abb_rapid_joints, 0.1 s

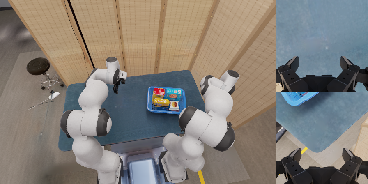R joints -47 -8 4 -133 1 125 -137, 356 -584 274, 0 0 -100, 75 -67 0, 85. L joints -17 4 5 -118 1 122 44, 548 144 274, 0 2 -100, -98 19 1, 85. Camera -151 6 1261, 55 -2 -84, -8 -100 -2
T_ROB_R: MoveAbsJ [-47.1,-8.1,3.9,-132.6,0.7,124.6,-136.9], vmax, fine, tool0;
T_ROB_R: g_MoveTo 84.6;
T_ROB_L: MoveAbsJ [-16.8,4.0,5.4,-118.3,0.9,121.6,44.3], vmax, fine, tool0;
T_ROB_L: g_MoveTo 84.9;

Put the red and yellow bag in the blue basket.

T_ROB_R: g_MoveTo 84.5;
T_ROB_L: MoveAbsJ [-16.8,2.8,5.6,-120.0,0.0,122.9,44.5], vmax, fine, tool0;
T_ROB_L: g_MoveTo 85.0;
